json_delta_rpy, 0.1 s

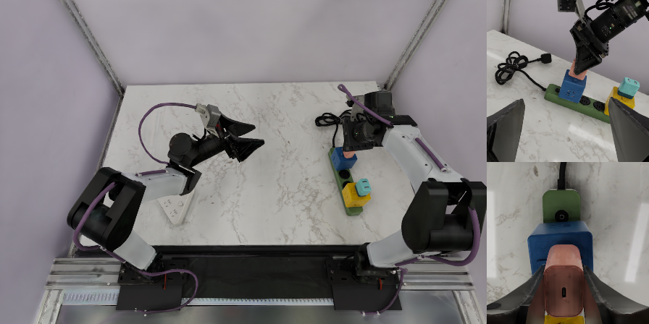R 363 -304 127, 52 5 -85, 11 -99 1, 27. L 325 5 254, 39 -89 24, -90 -32 28, 69. Camera -111 15 855, 50 3 -87, 1 -100 -3

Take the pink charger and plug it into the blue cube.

{"right": {"position": {"x": -3.4, "y": 0.0, "z": -4.2}, "rotation": {"roll": 0.0, "pitch": 1.0, "yaw": 0.0}, "grip": 0.00}}
